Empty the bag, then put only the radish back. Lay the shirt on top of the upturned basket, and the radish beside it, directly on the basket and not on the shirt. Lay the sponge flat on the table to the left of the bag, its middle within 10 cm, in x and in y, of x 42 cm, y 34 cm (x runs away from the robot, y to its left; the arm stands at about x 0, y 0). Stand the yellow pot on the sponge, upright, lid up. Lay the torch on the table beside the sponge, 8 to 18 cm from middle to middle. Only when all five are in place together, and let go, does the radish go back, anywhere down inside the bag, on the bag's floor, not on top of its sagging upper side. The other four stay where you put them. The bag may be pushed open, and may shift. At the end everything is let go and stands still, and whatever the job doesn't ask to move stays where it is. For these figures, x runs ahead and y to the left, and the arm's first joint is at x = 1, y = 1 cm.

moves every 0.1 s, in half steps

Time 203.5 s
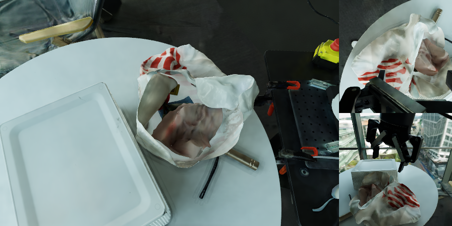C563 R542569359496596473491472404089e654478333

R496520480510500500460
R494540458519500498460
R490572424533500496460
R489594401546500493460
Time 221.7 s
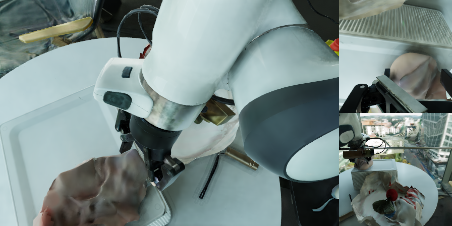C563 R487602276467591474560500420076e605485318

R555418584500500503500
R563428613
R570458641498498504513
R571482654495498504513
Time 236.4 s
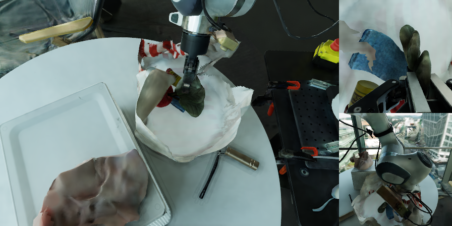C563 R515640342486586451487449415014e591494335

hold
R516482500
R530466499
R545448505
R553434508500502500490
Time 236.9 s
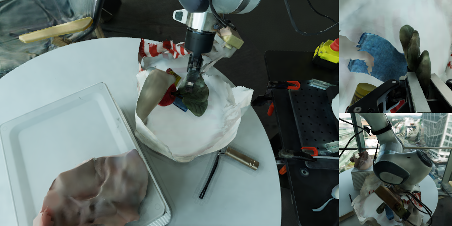C563 R519637342486586451487449415014e595491335

R556426519500526500490
R559420525499550498490
R553414527499556498490
R544406526497554500490
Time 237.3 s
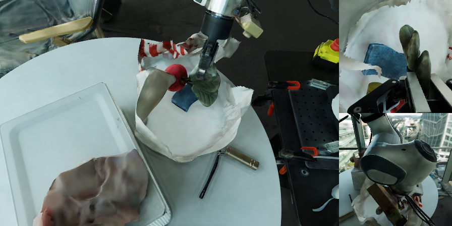C563 R526628347477587456471451418014e608484335

R523382528496526501490
R507364531494502499490
R496350537496484498490
R491344540495476497490
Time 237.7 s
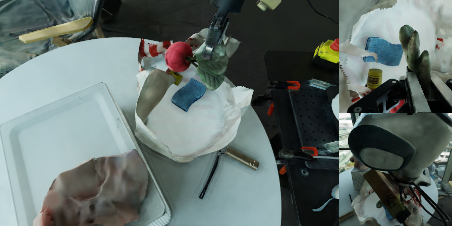C563 R528610352475586456472450418014e623479336

R489360540496476495490
R489378540498480494490
R493424529498488491490
R497460518498494491490
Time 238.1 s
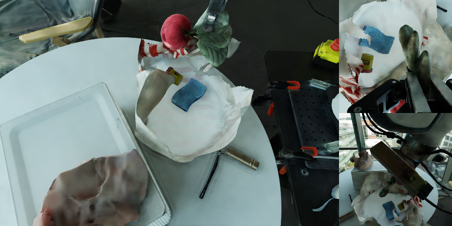C563 R526594356478585453481449416014e631478336

R499486511498498488490
R502496509498498488490
R500496510498500488490
R499494511500500490490
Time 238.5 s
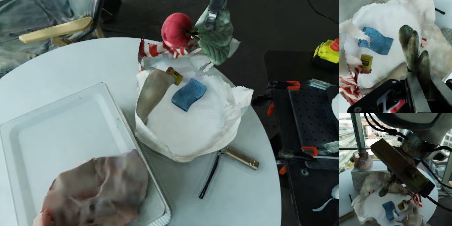C563 R527592356480585452481448416014e631478336

R496496511499500493490
R495498509501500494490
R497502505
hold
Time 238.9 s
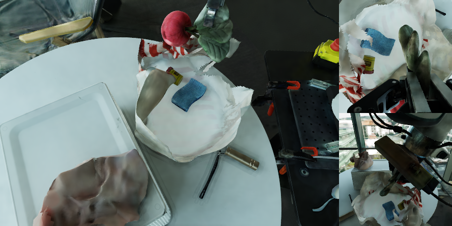C563 R526592358482586452480449416013e629478336

hold
hold
R500498497
R500496497
R500496497
R500496497
R500498497
R502498496
R500498497
R500498497
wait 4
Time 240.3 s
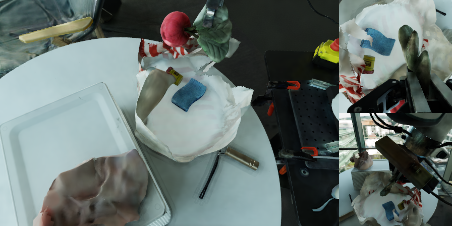C563 R526592357482586452480449416013e629478336

hold
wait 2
R479494481497498500490
R457486463496496501490
R415476430491490502490
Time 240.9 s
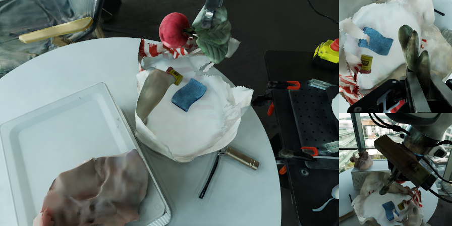C563 R524591355483586452482449416013e628478336

R379470405488486502490
R352482391481476502490
R339498386477468500490
R332520391472462500490
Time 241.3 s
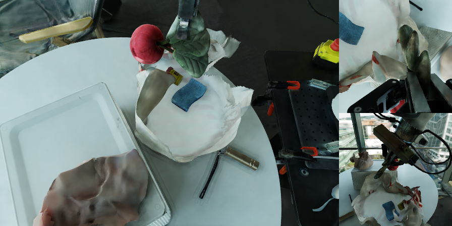C563 R507584337487581443492442419013e617481334

R328536395471456503490
R325546398470454504490
R323548396468452505490
R327554398467454506490
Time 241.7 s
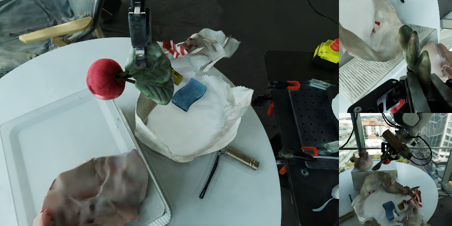C563 R487587320501573432508432427013e593493333

R334558403465454508490
R356566424472468507490
R374568443481480508490
R402558461485488507490
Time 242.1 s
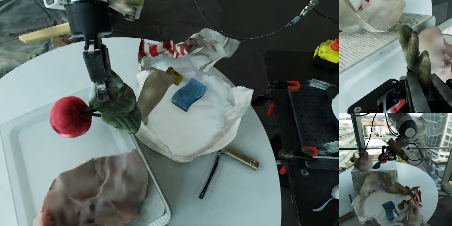C563 R470596307511568427519427435013e574511333

R423542472487494506490
R442528483488498504490
R454520488488500502490
R464514491488500502490
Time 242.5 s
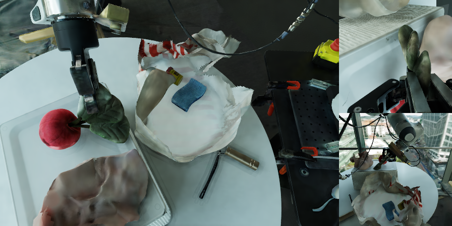C563 R464600304512568427522427436013e568520333

R467514491488502502490
R472512494488502502490
R478510495489502499490
R479508496489502499490
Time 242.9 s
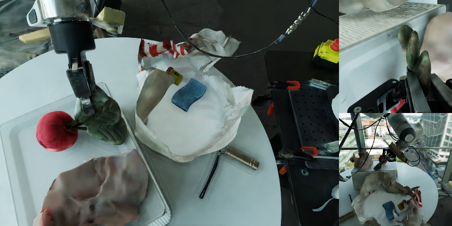C563 R462601303512568427522427436013e567522333

R482508497489504499490
R483508498488504502490
R483508498488502502490
R484508500490502500539
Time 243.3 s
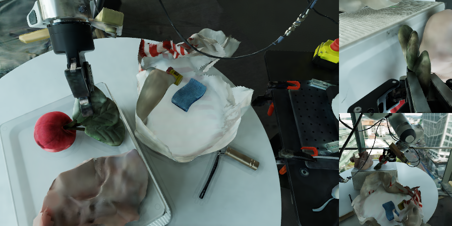C563 R461601303512566425521425437014e566524334

R489506499493500501539
R493504498496500501538
R497500497498500501528
R500496497501500502519
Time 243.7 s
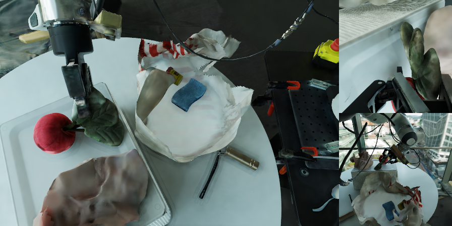C563 R460602303511563423521423440048e565527335

R502496499501498502510
R503498500
R504500499
R506502501
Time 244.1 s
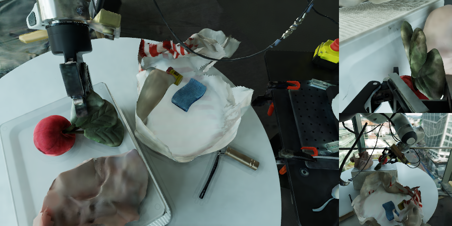C563 R459602303511563423522423440053e565527335

R506502501
R506502501
R506502501
R504502502
R504502502
R505502503
R505502503
R505502503
R505502503
R504500502
hold
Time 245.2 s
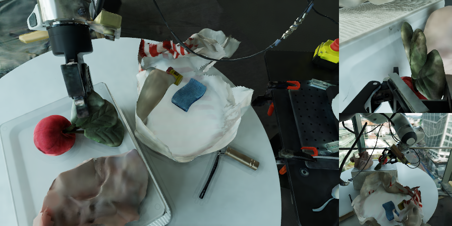C563 R460602303511563423522423440053e565526335

hold
hold
hold
hold
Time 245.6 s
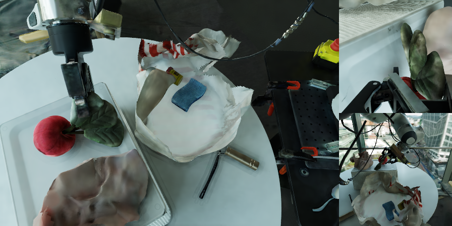C563 R460602303511564424522423440053e566526335

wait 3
R495480517
R492458532
R489430547
R487410560
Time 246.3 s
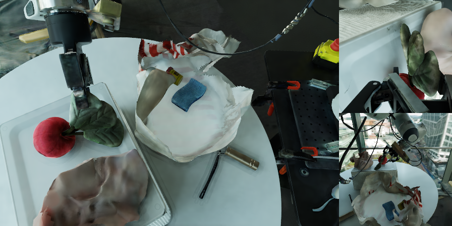C563 R460597306511564424523424439053e566524336

R503402567
R520402569
R562446571513496503528
R599488569524490511528
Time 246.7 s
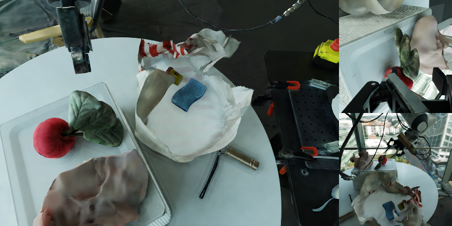C563 R463585318511567427526427437061e570518340

R630536565535480521524
R645566558541474529515
R655582552546472532506
R663592548548470533500
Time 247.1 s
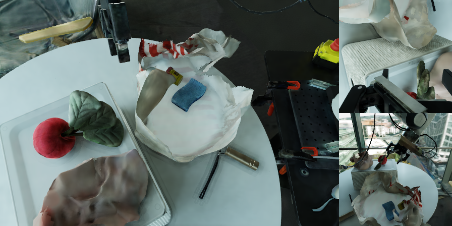C563 R477592330509582443541445428080e581503335

R670596548548470533500
R675600548546470532500
R672598551546470535500
R661588553546468535500
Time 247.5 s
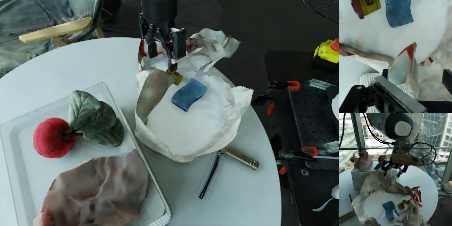C563 R502610341500596471562477425081e600487331

R635560545539472533500
R611534536534476529500
R568506520522486521500
R532490508511494514500
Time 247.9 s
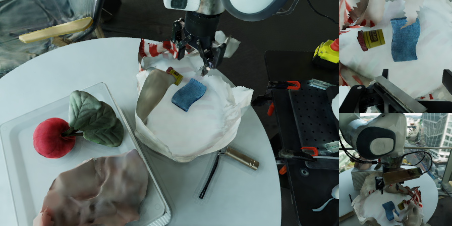C563 R519619347492599486573497431081e613481331

R504482502503498510500
R488484504501500507500
R484488505
R481490505
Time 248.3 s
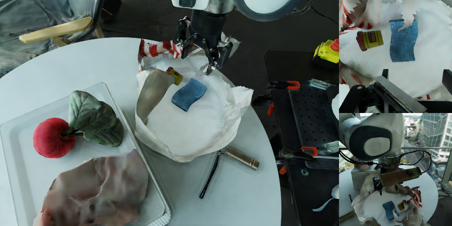C563 R521617347490599487573499432081e616480331

R483492504
R486494501
R488494502
R490496500
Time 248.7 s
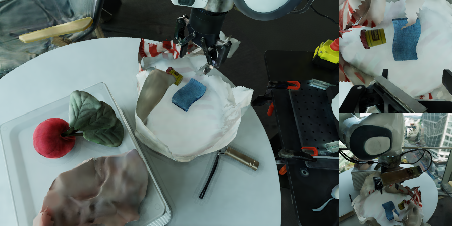C563 R519617347488599488573500432081e616480331

R494498499
hold
hold
R500504497
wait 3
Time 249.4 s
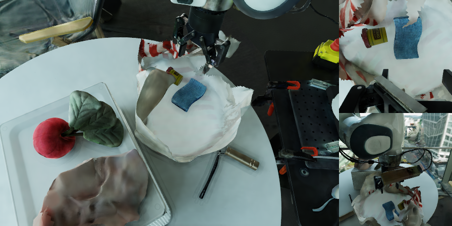C563 R519616347488598488573501432081e616480331

hold
hold
hold
hold
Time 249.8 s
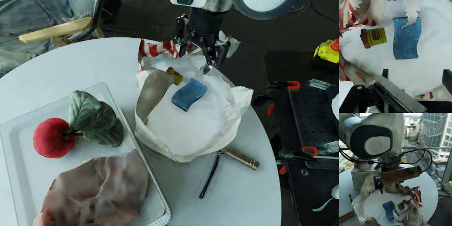C563 R519617347488598487573500432081e616480331

hold
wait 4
R497526497501498502500
R495552491505498503500
R490590488508496507500
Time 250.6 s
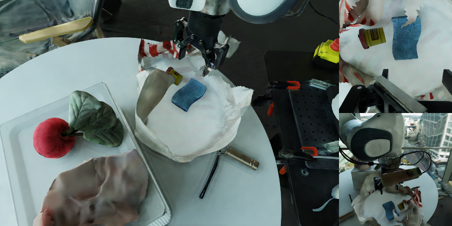C563 R518620346488598487573500431081e613482331

R486620486509494508500
R484638487508494507500
R485644491508494504500
R482626499507496502500
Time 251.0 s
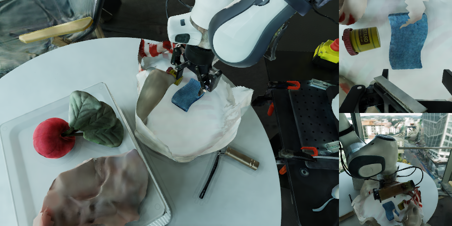C563 R517638342487598489574502432081e599488328

R477608506505498503500
R475580510504498505500
R478558510504498505500
R482538512504498505500
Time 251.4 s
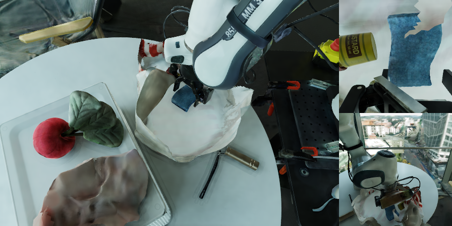C563 R516650342488599489574502433081e588495328

R485524510502498506500
R488516507502498506500
R491514508502498506500
R493508508504498505500
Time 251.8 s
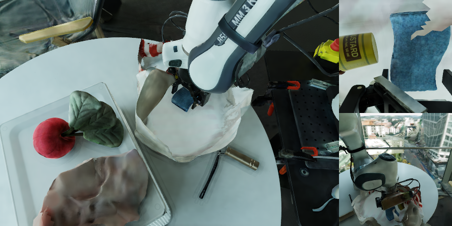C563 R514654342487599489574502433081e585498329

R493506508504498505500
R495502509504498505500
R495500509504498505500
R496498508504498505460
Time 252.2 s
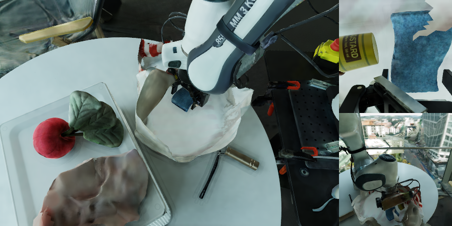C563 R514655342487599489574502433081e584499329

R496498508504498505460
R499500506503498503460
R502500506503500503460
R505500503501500502460
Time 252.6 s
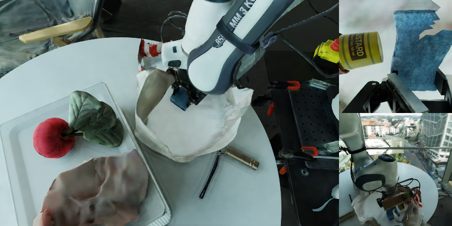C563 R513654343485598491574505433055e584499330

R507500502500500500460
R507500499500500500460
R506498498500500500460
R506498498
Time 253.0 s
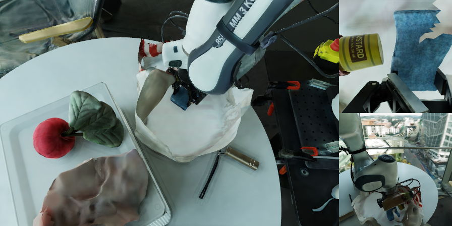C563 R513655343485598491574505433055e584499330

R504498499
R504498499
R503498497
R503498497
R503498497
R503498497
R503498497
hold
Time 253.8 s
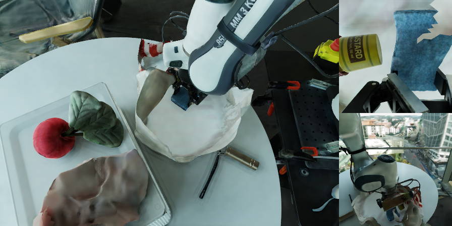C563 R514655343485598491574505433055e584499330

hold
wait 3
R509484480
R523470458
R533448432
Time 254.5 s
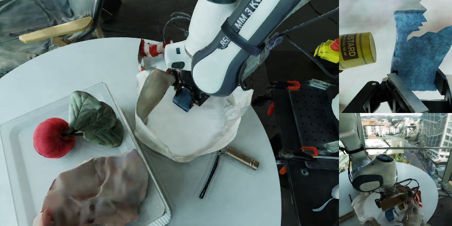C563 R515654341486599491575505434055e585498330

R539428415500500500490
R535398400500488500490
R532376397500478500490
R531360392500468500490
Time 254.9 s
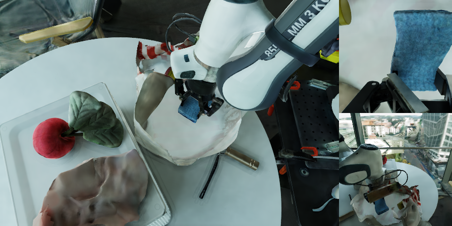C563 R519644327486598490579505439055e595490323

R528350392499464498490
R531366380499458498490
R534384370500454497490
R534424357502448499490
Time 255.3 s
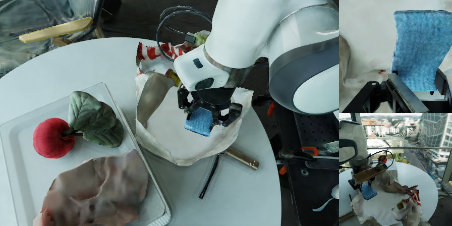C563 R522622305488598484593505463055e614481322

R533456347503444497490
R530492340504438499490
R523516340504434499490
R513542348504438499490
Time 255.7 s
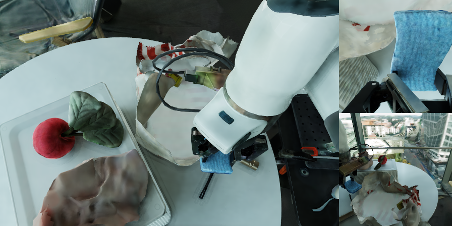C563 R530619280493598482600506493055e617480319

R503562354503442497490
R494588366503462497490
R486606375503480497490
R481624387502492499490
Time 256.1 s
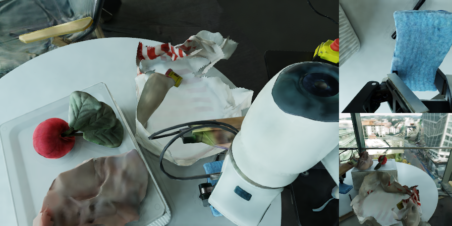C563 R534629261498598482599505515055e609485310

R480634393
R480626408
R479614420
R476590435500506500490
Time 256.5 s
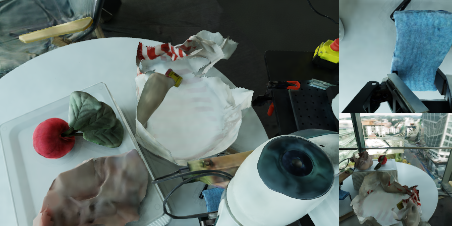C563 R535644251499598482598504517055e598493301

R474568446498506501490
R475548456498508501490
R478536464498508501490
R479528468498508501490
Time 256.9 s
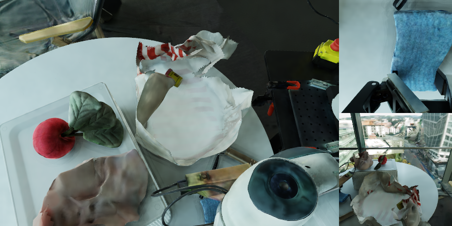C563 R534652246499598482598504517055e593499297

R482526471498506501490
R483522475501506502490
R482518478501506502490
R484514480501506502490
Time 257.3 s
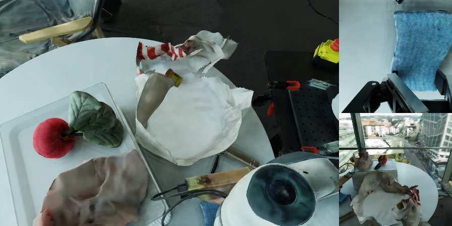C563 R534653244499598482599504517055e592500296

R482514484501506502490
R481514487501506502490
R481514489501506502490
R484514490501504502524
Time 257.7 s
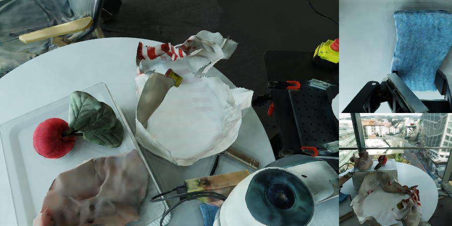C563 R533654243499598482599504515055e591501295

R488510494501502502524
R492506496501502502524
R497502500500500500516
R500498503500500500507
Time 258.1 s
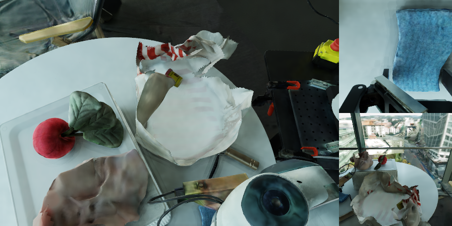C563 R532655242498598482599504514079e590502294

R501496504
R501496504
R501496504
R503496503
R503496503
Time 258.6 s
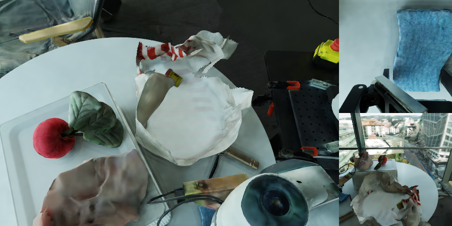C563 R532655242498598482599505514079e590502294

R503496503
R503496503
R503496500
R504496499
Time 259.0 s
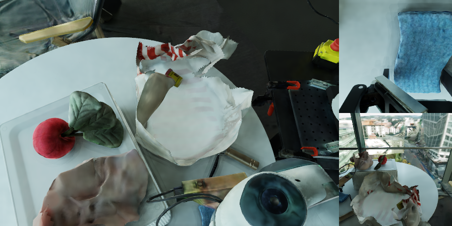C563 R531655242498598482599505514079e590502294

R506496498
R506496498
R504496499
R504496502
R503498503
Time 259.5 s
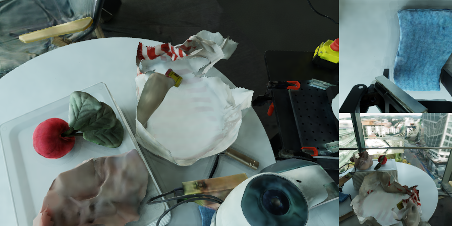C563 R532655242498598482599505514079e590502294

R504500505
R504500502
hold
hold
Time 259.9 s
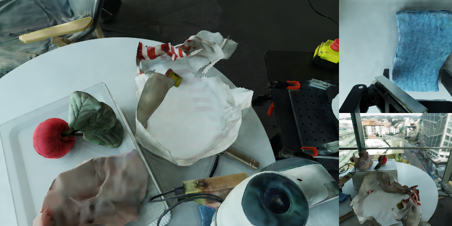C563 R532655242498598482599504514079e591502295

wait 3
R496474514
R491450528
R486406553
R482372574
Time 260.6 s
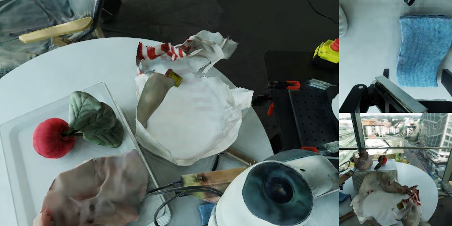C563 R530648245497598482599505513079e594498298

R481350590
R482340599
R484344608
R484354613502494499500
